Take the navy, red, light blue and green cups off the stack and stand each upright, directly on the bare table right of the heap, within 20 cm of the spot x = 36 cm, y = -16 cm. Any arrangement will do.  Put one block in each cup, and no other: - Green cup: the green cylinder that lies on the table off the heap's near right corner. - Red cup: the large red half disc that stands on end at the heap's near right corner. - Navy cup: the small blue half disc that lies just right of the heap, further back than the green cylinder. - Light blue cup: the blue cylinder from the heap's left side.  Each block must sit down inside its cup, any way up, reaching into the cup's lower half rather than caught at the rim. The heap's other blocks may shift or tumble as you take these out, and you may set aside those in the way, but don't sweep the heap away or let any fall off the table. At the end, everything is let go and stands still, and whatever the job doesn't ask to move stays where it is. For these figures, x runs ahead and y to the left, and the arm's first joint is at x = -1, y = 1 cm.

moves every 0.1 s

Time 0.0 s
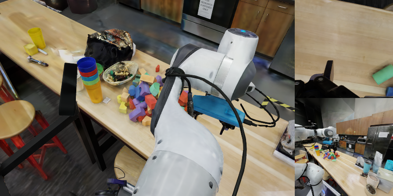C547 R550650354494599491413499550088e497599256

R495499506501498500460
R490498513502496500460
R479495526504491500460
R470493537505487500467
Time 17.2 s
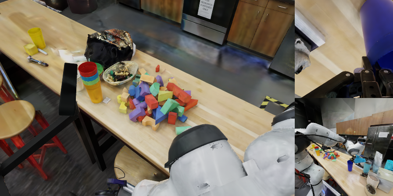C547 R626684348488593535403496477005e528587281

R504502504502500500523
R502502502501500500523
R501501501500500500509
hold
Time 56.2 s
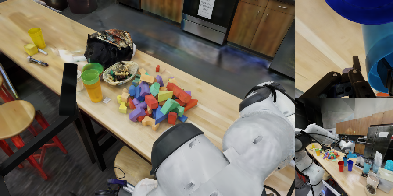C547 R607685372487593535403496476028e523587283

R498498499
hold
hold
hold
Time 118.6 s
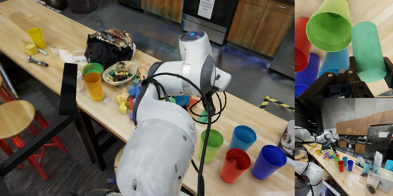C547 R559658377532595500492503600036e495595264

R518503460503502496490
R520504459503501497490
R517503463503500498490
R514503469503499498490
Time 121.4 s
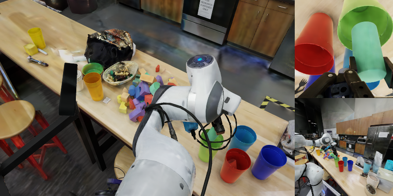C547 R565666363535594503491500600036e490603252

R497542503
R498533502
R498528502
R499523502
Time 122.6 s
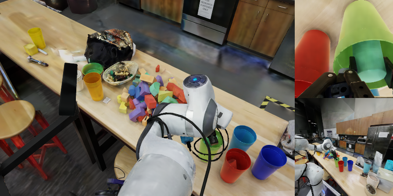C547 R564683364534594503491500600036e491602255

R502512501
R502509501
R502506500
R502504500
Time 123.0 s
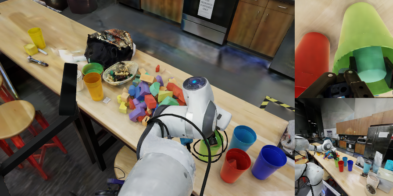C547 R564685364534594503491500600036e491601255

R503502501
R503502501500503499514
R503502501500503499510
R503502500500502499510
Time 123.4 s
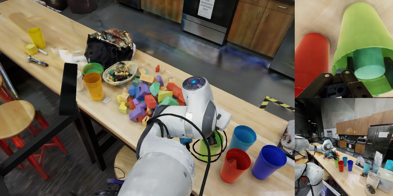C547 R564685364534594503492500600044e491601255

R503502500
R503501499
R502500499
hold
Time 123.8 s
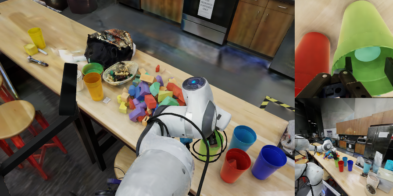C547 R564686364535594502493500600046e490601256

hold
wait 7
R499490500
R499481500
R499466500
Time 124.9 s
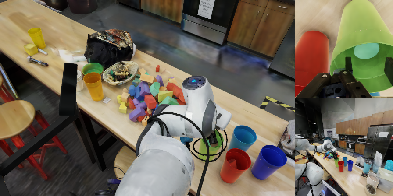C547 R565684365535593502494500600046e490601256

R499454498
R498451500
R497454502
R495467505500501504516
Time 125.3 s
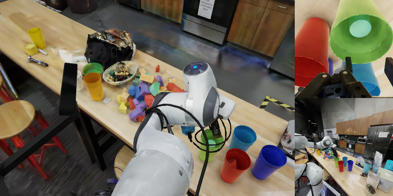C547 R566671366537593502495500600047e490601256

R494478506500503507516
R493487512502508512515
R492493518503512517500
R493498531505519523500
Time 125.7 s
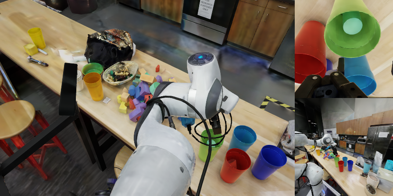C547 R564666369530595504502495600062e491600259

R494502541506523527500
R495504550506526530500
R495506555506527532500
R495507553505526531500
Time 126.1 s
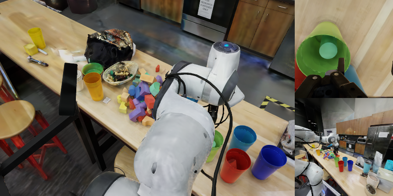C547 R562668381506599508528490595062e499592271

R495508549505525530500
R494508541505522526500
R494508534505520524500
R493506526505517520500
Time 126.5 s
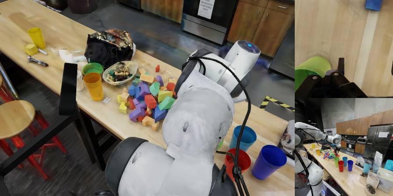C547 R561671392486598513549495587062e507587282

R494505522505515516500
R494506520504511512500
R494508520503507510500
R491521523504504508500
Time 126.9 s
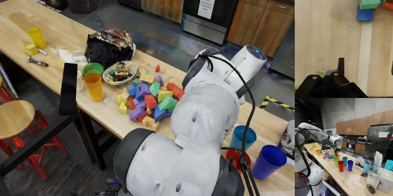C547 R560675397476595519559499581062e511586287

R490532526504503508500
R487546524504502508500
R485556520504500507500
R485554515504499506500
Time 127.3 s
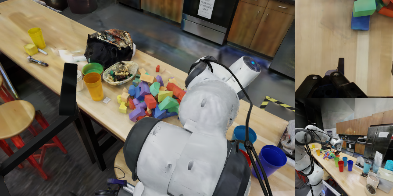C547 R558687402472593522561500579062e515586293

R486548512504499506500
R488535509503499505500
R489525508503499504500
R491513507503499503500
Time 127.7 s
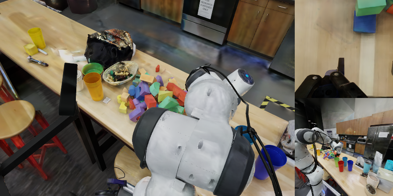C547 R556699404469593522561501579062e518586299

R492505506503500503500
R493501505503500503500
R493499505503500503500
R493499505503499502500
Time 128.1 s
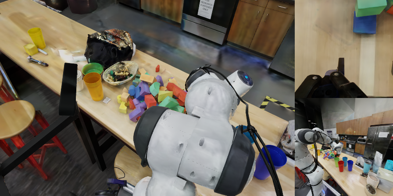C547 R556700404469592523561501579062e519586299

R493499504503499502500
R495500503
R497501501
R498501500
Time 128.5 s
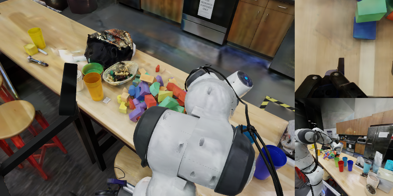C547 R554700405467591525561500580062e519586299

hold
hold
hold
hold
R499506502501501500500
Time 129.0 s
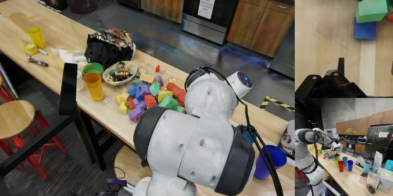C547 R554700405467591525561500580062e519586300

R497514505
R493523508502502500500
R491531510
R493526508
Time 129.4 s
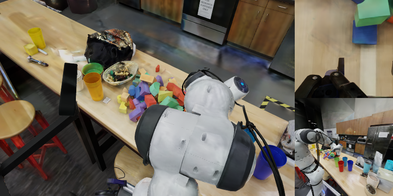C547 R552705407468590528562498578062e520586301

R492522509500501500500
R491518512
R492512510
R491511510
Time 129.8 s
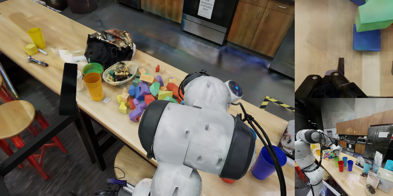C547 R550710409468590529563498578062e521586305

R491509510
R491508510
R493507509
R493507509
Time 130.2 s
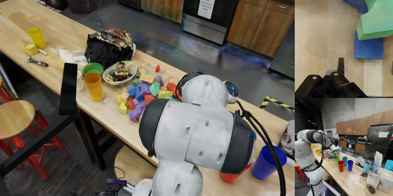C547 R548712411468590529563497578062e521586307

R494507509
R495506508
R494506509
R494506510
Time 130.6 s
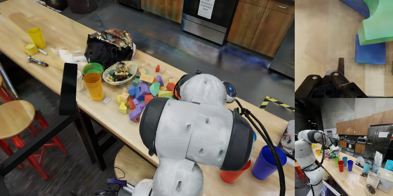C547 R546714411468590529563497578062e522587308

R495504509
R496503508
R498502507
R499501507
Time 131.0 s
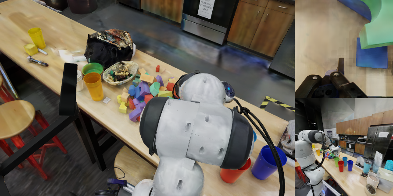C547 R545714412468590529563497578062e522587309

R499501507
R499501506
R500501505499500500460
R501501503499500500460
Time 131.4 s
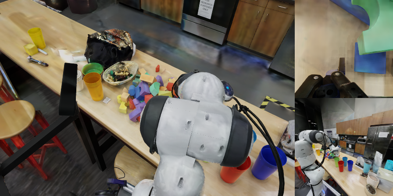C547 R544715414468590529562497578051e522587310

R502500501499501500460
R503500499499501500460
R502499498499501500465
R501499498499501500465
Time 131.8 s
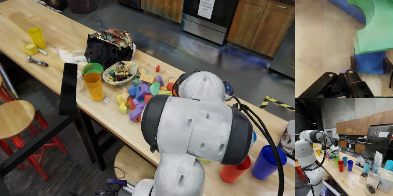C547 R545715414468590529563498578035e522587311

R499499498500500500465
R499499498
R499499498
R500499498
R500499498
R500499498
R500499498
R500499498
R500499498
R500499498
R500499498
R499499498
R499499498
R499499498
R499499498
R499499498
R499499498
R499500498
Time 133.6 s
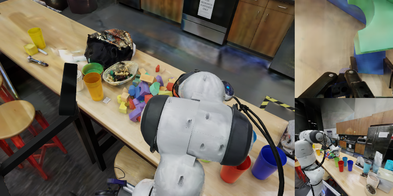C547 R545715414468590529563498578035e522587311

hold
hold
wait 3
R506496498
R511493495
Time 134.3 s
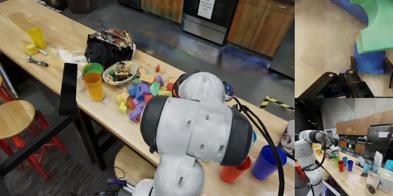C547 R545715413468590529563498578035e522587310

R519488491
R524485489
R525480489
R524476490499500499490
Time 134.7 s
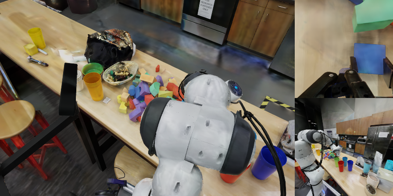C547 R550712410468590528563498578035e522587307

R518466493497500497490
R514457497495501496490
R511441500493502494490
R509430501492503492490
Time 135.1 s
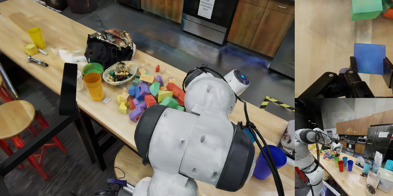C547 R556698406472593523561499579035e518586300

R510427500492503492490
R511428499492503491490
R514440495492503492490
R517452494492503492490
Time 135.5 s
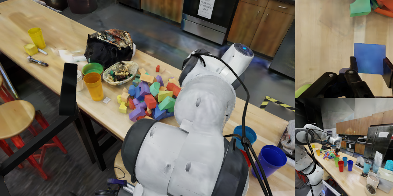C547 R558677403481597515561499579035e513586292

R518466494493501493490
R518475494494499494490
R522479489495494493490
R527480483496489491490
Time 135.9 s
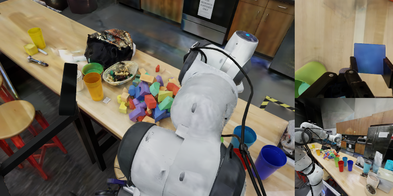C547 R564669398488599509558500581035e512586290

R538482470496482489490
R547485459496478487490
R555489449496475486490
R559493443496473485490
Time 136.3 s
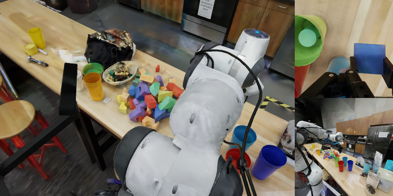C547 R579665385501600502538498592035e509587286

R559497439495472485490
R558499439496472485490
R556502443497473484490
R554504446497473484490
